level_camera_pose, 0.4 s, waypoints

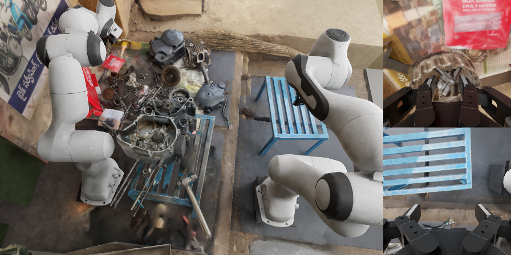R 439 901 571, -1 100 0, -10 0 -100, 85. L -479 1161 1039, -34 94 4, -38 -10 -92, 37. Camera 1219, 2 91 42, 100 -2 0
R610725393499600500490500400085 L380790510466594504462490408037

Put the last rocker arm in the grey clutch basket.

L389769507466594504462490408037
